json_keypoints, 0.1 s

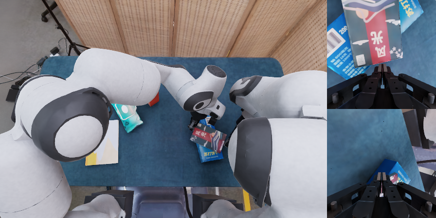R 306 -281 69, -49 37 -79, -67 42 61, 1. L 372 -121 72, -31 9 -95, -82 49 31, 1. Camera 137 11 862, 38 1 -93, 4 -100 1
{"right": {"points": [364.4, -325.3, 164.1, 312.8, -285.7, 62.7, 298.5, -276.8, 75.7]}, "left": {"points": [409.1, -132.0, 185.4, 363.5, -115.6, 75.1, 380.8, -126.0, 68.5]}}

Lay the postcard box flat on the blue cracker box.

{"right": {"points": [359.9, -326.2, 161.1, 307.4, -282.7, 61.9, 293.9, -274.8, 74.5]}, "left": {"points": [421.1, -132.2, 183.5, 376.0, -118.3, 72.8, 392.4, -128.0, 66.7]}}
